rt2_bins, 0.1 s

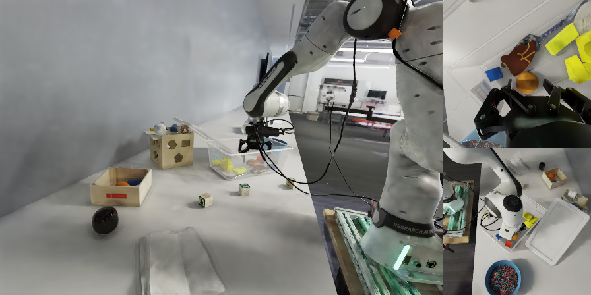R 435 -316 17, -2 2 -100, 96 27 -1, 82. Camera 357 616 358, 23 -93 -29, -96 -27 8

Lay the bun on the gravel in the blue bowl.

0 128 128 128 128 128 128 17
